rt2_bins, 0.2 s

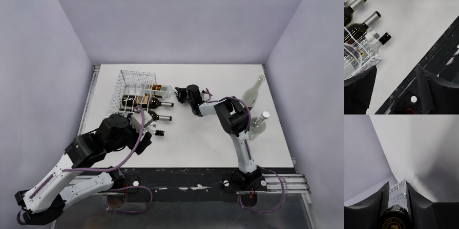R 534 6 36, 84 31 -45, -48 6 -87, 26. L 137 151 275, 54 -61 -58, -75 -66 -1, 66. Camera -158 46 961, 49 -1 -87, -1 -100 0

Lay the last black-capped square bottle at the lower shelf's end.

0 130 147 128 127 127 128 255 128 128 128 128 128 128 55
